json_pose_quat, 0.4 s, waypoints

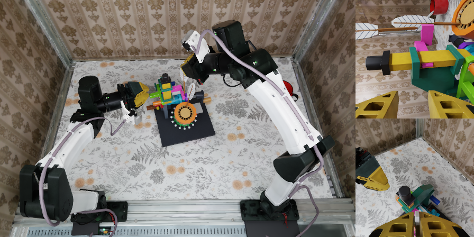R 350 -9 391, 43 72 -54, 86 -52 -1, 3. L 339 123 278, 41 -90 -15, -6 14 -99, 26. Camera -161 0 965, 50 2 -87, 0 -100 -2
{"right": {"position": [0.350, -0.009, 0.391], "rotation": [0.240, -0.765, -0.429, -0.415], "gripper": 0.003}, "left": {"position": [0.339, 0.123, 0.278], "rotation": [0.139, -0.161, 0.741, -0.637], "gripper": 0.026}}

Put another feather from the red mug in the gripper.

{"right": {"position": [0.349, -0.011, 0.390], "rotation": [0.246, -0.759, -0.433, -0.420], "gripper": 0.000}, "left": {"position": [0.339, 0.124, 0.278]}}
